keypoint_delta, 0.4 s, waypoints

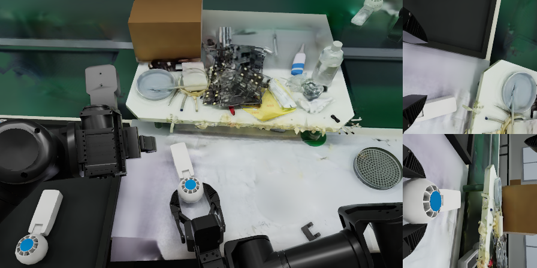R -26 716 300, -26 25 93, 96 0 27, 63. L -153 571 332, -5 89 46, 99 -1 13, 72. Camera 743, 0 84 54, 100 0 0

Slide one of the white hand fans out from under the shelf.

R500500500539500511461500489 L611605539482504499496504477
